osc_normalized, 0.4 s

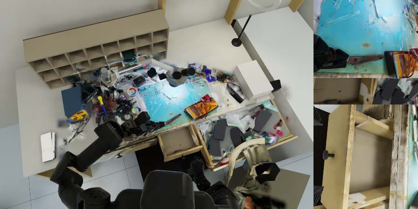R 281 -141 -66, 68 32 -66, 43 -90 0, 94. L 453 52 28, 35 -64 -69, -88 -48 -1, 0. Camera 49 40 1222, 41 0 -91, 3 -100 2

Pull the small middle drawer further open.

[0.066, -0.089, 0.285, -0.069, 0.098, 0.088, -0.99, 0.010, -0.015, 0.025, -0.011, -0.010, -0.004, 1.00]
